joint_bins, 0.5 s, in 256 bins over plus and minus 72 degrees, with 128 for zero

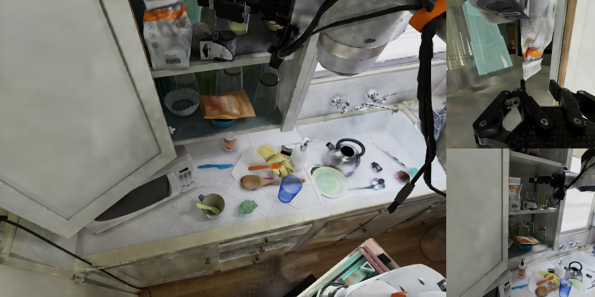R joints -10 -19 4 -108 90 133 -89, 630 76 832, 76 65 -4, -65 76 1, 48. Camera 171 317 1046, 49 -30 -82, -52 -86 0

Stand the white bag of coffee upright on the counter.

127 128 129 128 128 128 128 139
